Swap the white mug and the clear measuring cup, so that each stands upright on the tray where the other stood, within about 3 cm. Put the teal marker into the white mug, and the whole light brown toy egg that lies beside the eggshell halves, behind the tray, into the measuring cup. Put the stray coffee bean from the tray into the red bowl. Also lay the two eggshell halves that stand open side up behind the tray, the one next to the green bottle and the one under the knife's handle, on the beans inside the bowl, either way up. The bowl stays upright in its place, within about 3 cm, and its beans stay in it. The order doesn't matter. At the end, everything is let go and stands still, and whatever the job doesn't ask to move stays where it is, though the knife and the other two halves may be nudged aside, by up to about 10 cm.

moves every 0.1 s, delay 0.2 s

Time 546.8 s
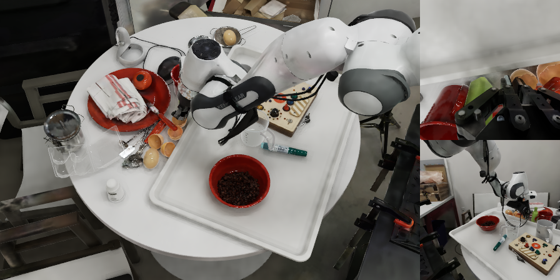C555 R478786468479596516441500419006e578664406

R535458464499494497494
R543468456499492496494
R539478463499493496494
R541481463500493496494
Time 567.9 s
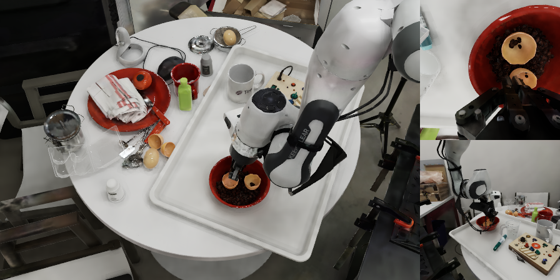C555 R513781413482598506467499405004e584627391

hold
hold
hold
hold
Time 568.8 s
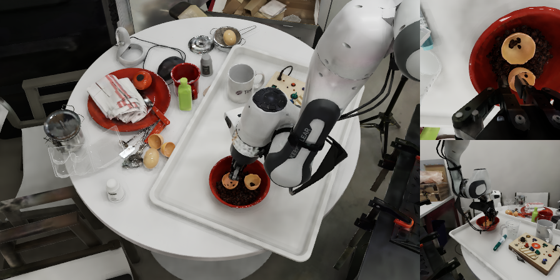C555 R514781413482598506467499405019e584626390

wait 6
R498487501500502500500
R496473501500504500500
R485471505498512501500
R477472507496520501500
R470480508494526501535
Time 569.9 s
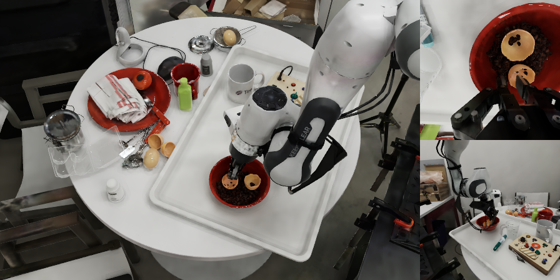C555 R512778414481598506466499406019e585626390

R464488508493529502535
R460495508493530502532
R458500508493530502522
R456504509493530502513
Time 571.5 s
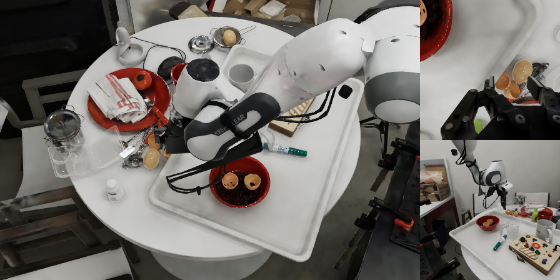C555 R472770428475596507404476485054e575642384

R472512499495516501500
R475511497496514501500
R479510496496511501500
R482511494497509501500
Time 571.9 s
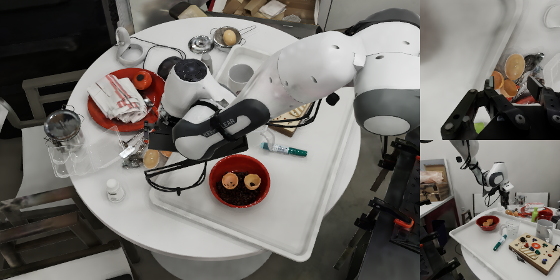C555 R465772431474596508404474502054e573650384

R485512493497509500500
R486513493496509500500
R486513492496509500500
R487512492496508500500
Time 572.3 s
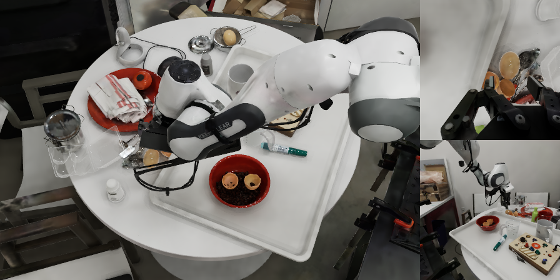C555 R462774432474596509404473509054e572655385

R489510492497506500500
R491508492498504500500
R493507491498503500500
R495505490498503500500
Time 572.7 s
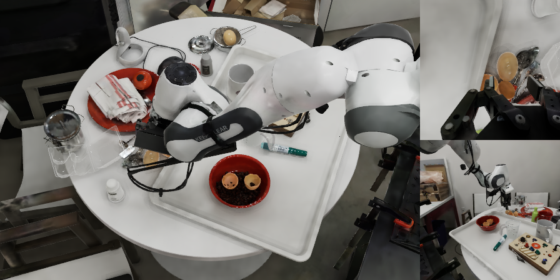C555 R460775432473596509405472514054e572658385

R495505490497502500500
R495505490498502499500
R496504492
R497503495
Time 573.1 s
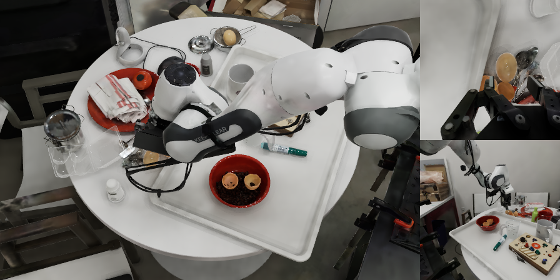C555 R460776432473596509405472515054e572660384

R498502497
hold
R501500502
R501499502
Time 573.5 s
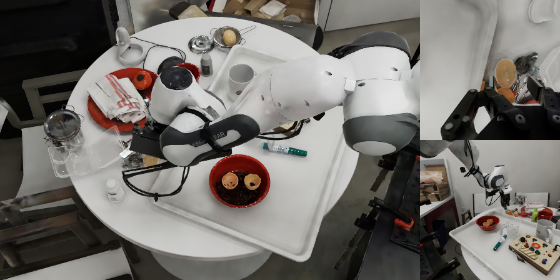C555 R459777429474596508405473516054e571661383

R501499501
hold
hold
R499507502500497501500
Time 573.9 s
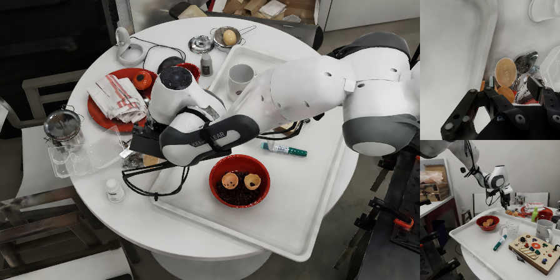C555 R459777430474596509405473517054e571663383

R496514504501494501500
R494520505501492501500
R492523505502491501500
R491522504501492501500
R491519502501494501500
R491515501501495501500
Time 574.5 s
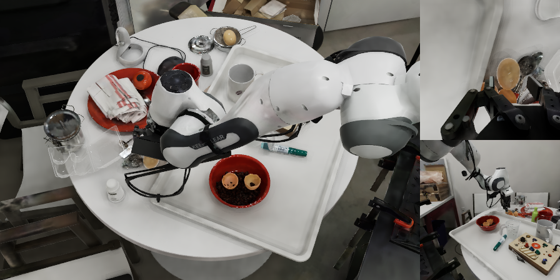C555 R458782431474596509405473513054e571667385

R492513501501496501500
R493512502501496501500
R494512503501497500500
R495509503501497500500
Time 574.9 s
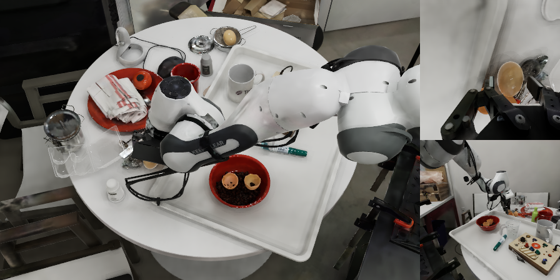C555 R457786431473596508404473511054e572673386

R496506503
R497503503
R498501503
R498500503501498500460
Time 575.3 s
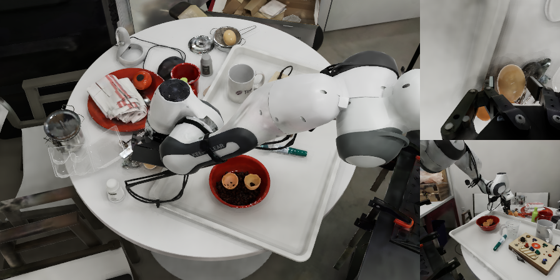C555 R456789431473596508404472510054e572677387

R499500503501498500460
R499501503500499500460
R500501501500499500460
R500501500500500500460
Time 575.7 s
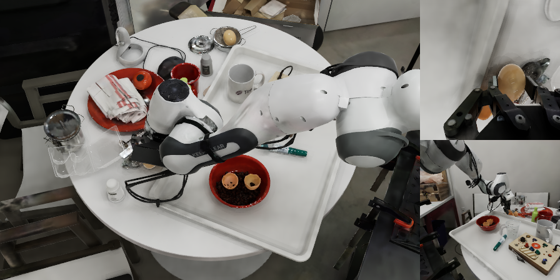C555 R455788431473596508404472509044e572678387

R500501499500500500460
hold
hold
hold
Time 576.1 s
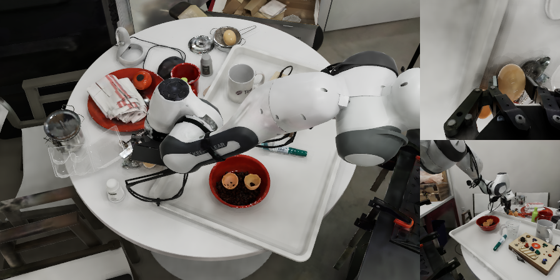C555 R455788432473596508404472508043e572677388

hold
R501486499
R501470499
R513457502500496498490
R527447504500491496490
R543451506500487494490
R554459506500485493490
R561468505500484493490
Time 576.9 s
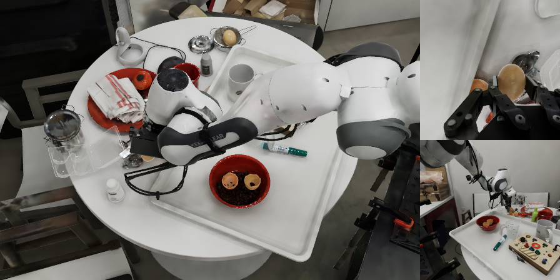C555 R456780434473596508404473505043e572670388

R565475505500483494490
R566478505500482494490
R565478505501482495490
R564476505501483495490
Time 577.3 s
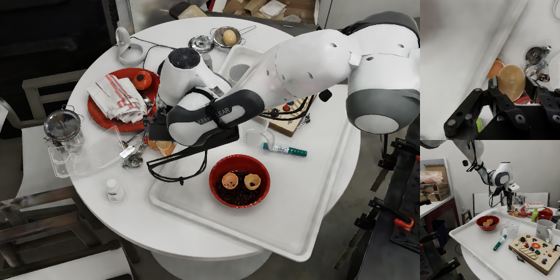C555 R470773438479598504403480489043e574652390

R563475505501483495490
R563475505501483495490
R562475505501483496490
R562476506501483496490
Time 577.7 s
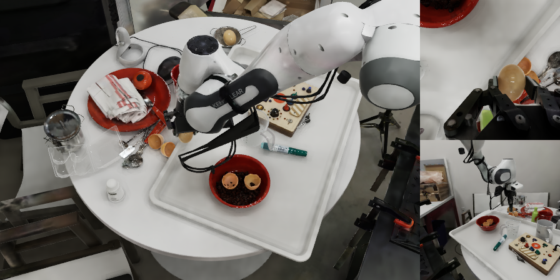C555 R483770441485599502404485476043e578641392

R561476506501483496490
R561477507501483497490
R560477507500483497490
R560477507500483497490
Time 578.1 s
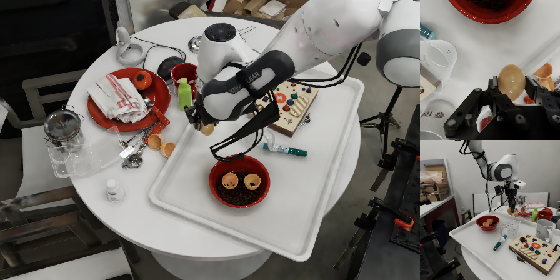C555 R499766445491600500409492460043e583630395

R559479507501483497490
R555481505501484497490
R549483502501486498490
R542485501501488499490
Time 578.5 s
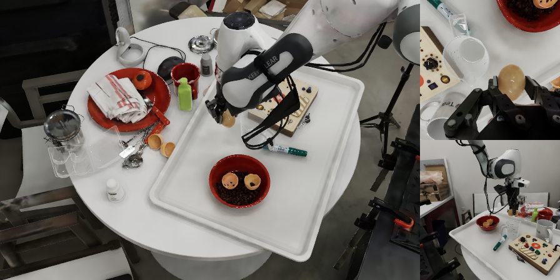C555 R513763449496600499416496446043e589623397

R534486500501490499490
R529489501501492500490
R524492501501493500490
R522494501501494501490
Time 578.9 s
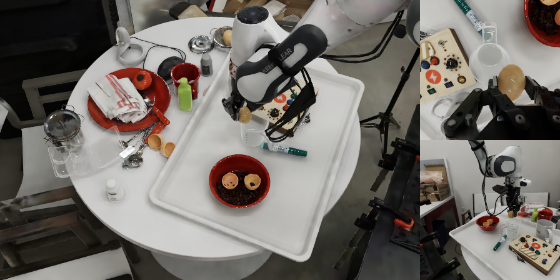C555 R522761450499600499421499439043e592619398

R520495502501494501490
R519495502501494501490
R518494502501494501490
R517494502501494501490
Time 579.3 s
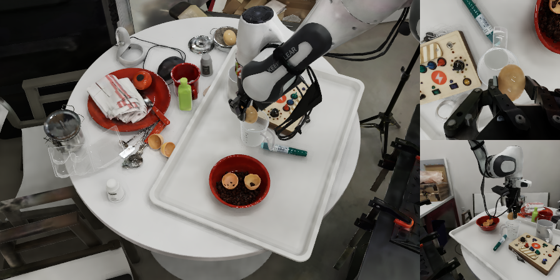C555 R526762450501600499423500436043e593618399

R514493501501496502490
R511492500501497502490
R509491499501497502490
R508491499501498502490
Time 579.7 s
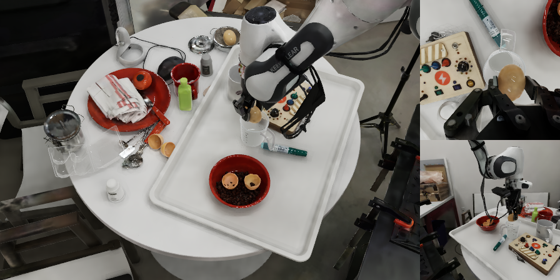C555 R528763451502600498425501434043e594618399

R508491499501498502490
R508491499501498502490
R508491499
R507494498
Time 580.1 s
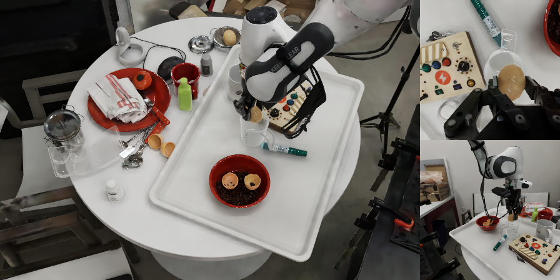C555 R528763451501600499426500433043e594617399

R505497499
R502500500
R500502500
R499502501
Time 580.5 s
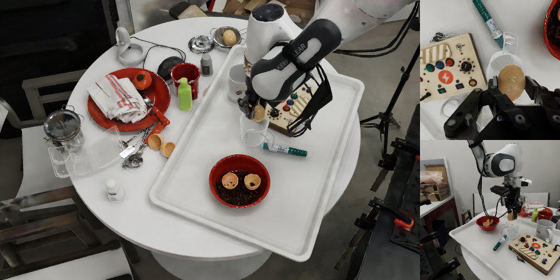C555 R530760450500600499427500432043e596615399

R498502501
R498502501
R498502502
R498502502
R498502501
R498502501
R498502501
R498502501
R498502501
R498502502
R498501501
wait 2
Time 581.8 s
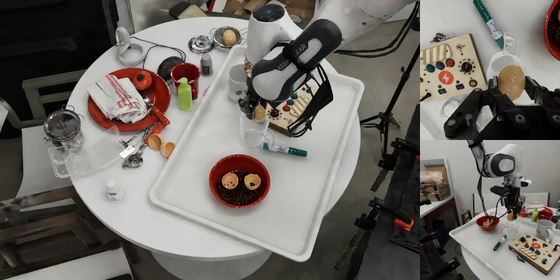C555 R530761450500600499427500432043e596615399

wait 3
R500508500
R499517501
R499524502
R498528502
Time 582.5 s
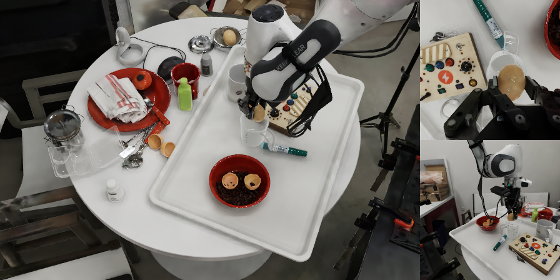C555 R530762451501600500427500432043e595616399

R497527501
R497523500
R496520499
R496517498
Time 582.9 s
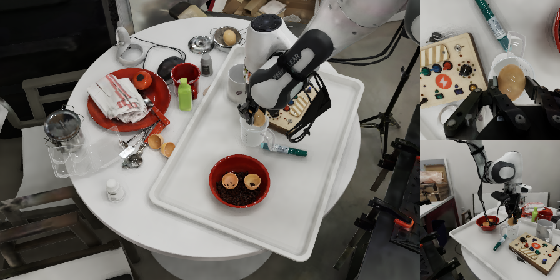C555 R531769451502600500427502432043e592620400

R497516498
R497516498
R497512498
R497508498
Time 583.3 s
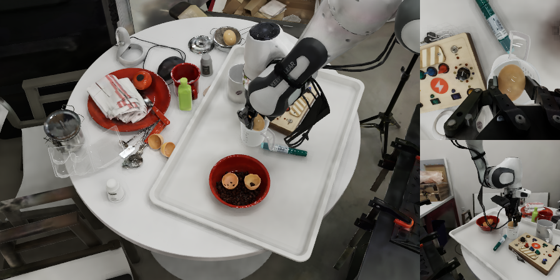C555 R531774451502600501426502432043e590624401

R497504498
R497501498
R498500499499500502514
hold
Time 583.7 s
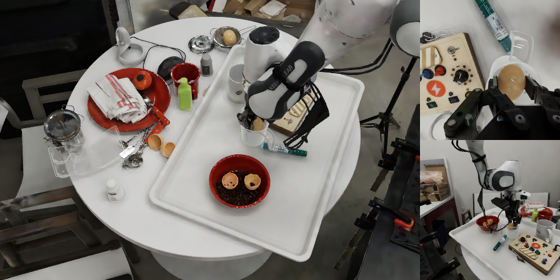C555 R531776451501600500426501432043e589625402

hold
R500499498500500500496
R501499498
R501499498
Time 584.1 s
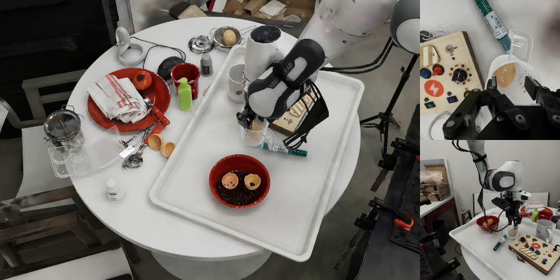C555 R530776451500600500426500432047e590625403

hold
hold
hold
hold
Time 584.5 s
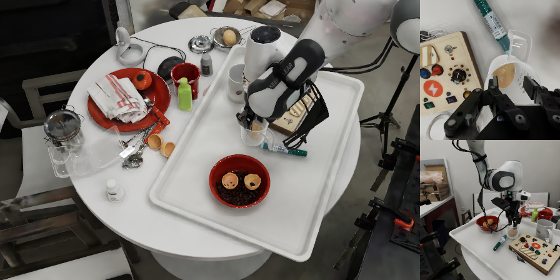C555 R530777451500600500427500432043e590625403

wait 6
R501482501
R501464501
R501452500
R503445498
R506458496
R508474496
